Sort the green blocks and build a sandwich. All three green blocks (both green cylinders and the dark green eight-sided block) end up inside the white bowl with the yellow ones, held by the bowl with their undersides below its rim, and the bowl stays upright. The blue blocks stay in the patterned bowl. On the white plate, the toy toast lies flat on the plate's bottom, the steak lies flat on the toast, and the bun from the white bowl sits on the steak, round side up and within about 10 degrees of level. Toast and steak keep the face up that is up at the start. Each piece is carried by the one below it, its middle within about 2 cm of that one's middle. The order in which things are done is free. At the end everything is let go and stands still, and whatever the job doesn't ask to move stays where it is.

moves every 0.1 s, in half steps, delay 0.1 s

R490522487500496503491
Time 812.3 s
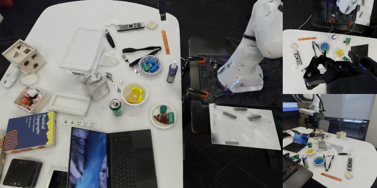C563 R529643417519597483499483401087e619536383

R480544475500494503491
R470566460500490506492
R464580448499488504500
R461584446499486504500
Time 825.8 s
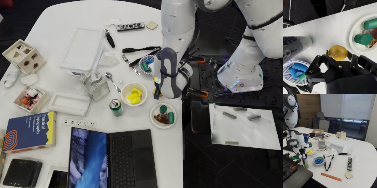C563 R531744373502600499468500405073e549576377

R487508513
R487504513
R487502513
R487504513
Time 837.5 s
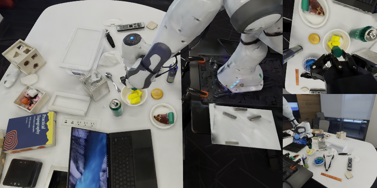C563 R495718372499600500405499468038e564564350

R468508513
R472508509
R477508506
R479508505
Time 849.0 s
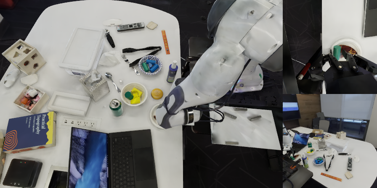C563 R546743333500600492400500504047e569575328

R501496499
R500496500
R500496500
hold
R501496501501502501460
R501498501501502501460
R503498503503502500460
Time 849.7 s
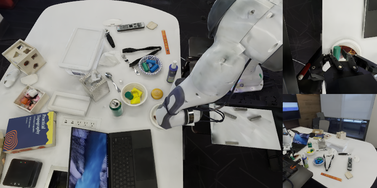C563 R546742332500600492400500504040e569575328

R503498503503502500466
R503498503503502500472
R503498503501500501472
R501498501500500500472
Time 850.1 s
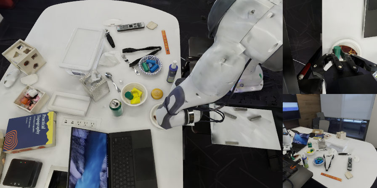C563 R546742332500600492400500504029e569575328

hold
hold
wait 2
R497476503
R497450503
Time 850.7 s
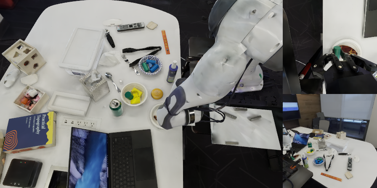C563 R546742332500600493400500504029e569574329

R493412507500492500490
R492390506500486500490
R489402503497486500490
R473414516496484501490
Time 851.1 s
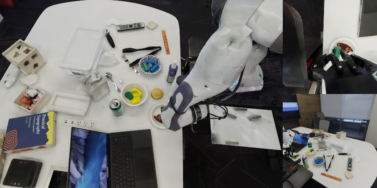C563 R545732333500600496400500500029e571567335

R474434525497484500490
R461430540501476499490
R453448546500476497490
R446462550500476494490
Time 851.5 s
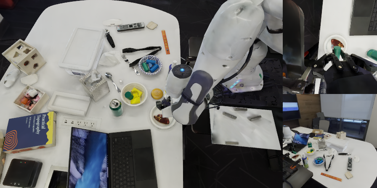C563 R537722338498600496401497490029e575557344

R443478550500478494490
R458492537500484494490
R454502536500484494490
R443508534500482494490
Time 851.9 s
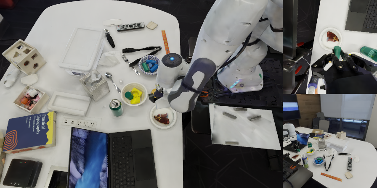C563 R529717346498600497402498481029e577554347

R426512542500478494490
R437514536500482494490
R433520544501480496490
R430524549501478496490
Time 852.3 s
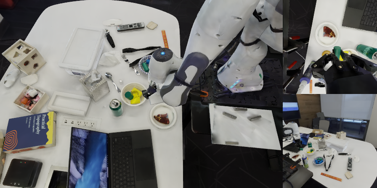C563 R521716351498600498403498475029e576554349

R420526557501476496490
R434524548500480494490
R433524549501480493490
R433524546503480494490
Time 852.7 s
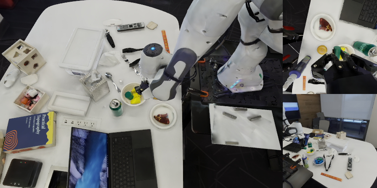C563 R512716358498600498405497468028e572556350

R434524545503478494490
R440524542503480494490
R451524536500482494490
R460524533500484494490
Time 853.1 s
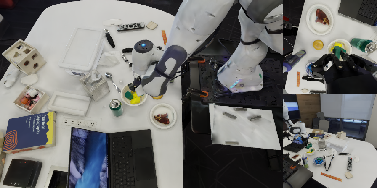C563 R504717363498600500407498462028e568559351

R467522529500486494490
R471522525501488493490
R473520522501488493490
R475520520500488494490
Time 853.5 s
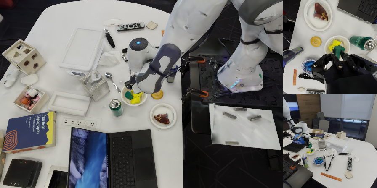C563 R500717366498600500409498460028e566561352

R476520522500488494490
R478520523500488494490
R481520520500488494490
R486520517500490494490
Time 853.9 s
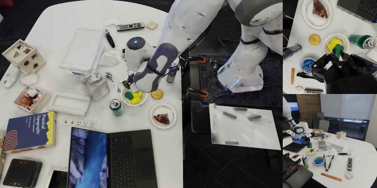C563 R497718368497600500409498458028e565562352

R489518514501490493490
R492518511501492493490
R493518510500492494490
R495518511500492494490
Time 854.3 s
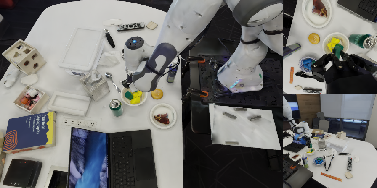C563 R496718368497600500410498457028e564562353

R496518510500494494490
R493516510500494494490
R494512509
R496506504
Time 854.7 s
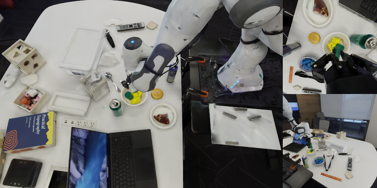C563 R496720369500600500411500455028e563563353

hold
hold
R503496497
R503496497
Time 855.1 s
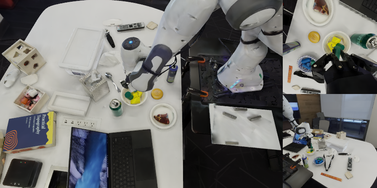C563 R495721370500600500411500454028e562565353

R503496497
R503496497
R503496497
R503496497
R503496497
R503496497
R517510480
R529520467
R533526460
R529534467
R519538477501504504490
R511542488503506506490
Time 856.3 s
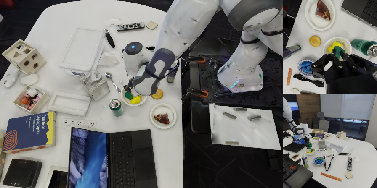C563 R499723365502600499412501452028e562565352

R507542496503506506490
R503538500501506504490
R500536503501504504490
R494532506
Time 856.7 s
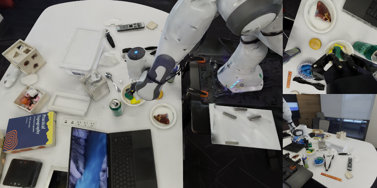C563 R502727363502600500412502452028e561567351

R490528504
R489528503
R489530503
R489528503
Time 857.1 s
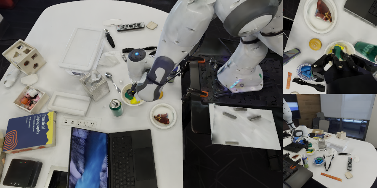C563 R502729363502600500412502453028e560568351

R487524504
R487520504
R489518503
R489516503
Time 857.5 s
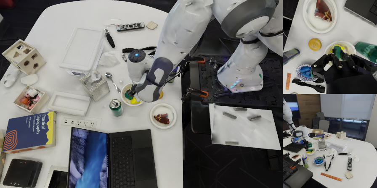C563 R502730363502600500412502453028e559570351

R489516503
R492516503
R494512503501502501514
R496506501500502500509
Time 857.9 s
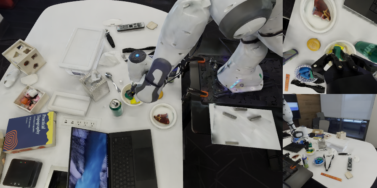C563 R501732363500600500411500454028e558571351

R497502500500500500509
hold
hold
R503496500
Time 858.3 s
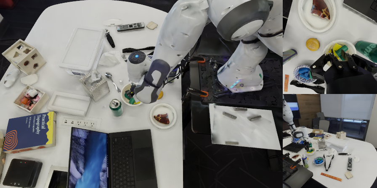C563 R500733363500600500411500454037e557572351

R503496500
R503496500
R503496500
R503496500
R503496500
R503496500
R503496500
R503496500
R503496500
R503496500
R503498500
R503498500
R504498501
R504498501
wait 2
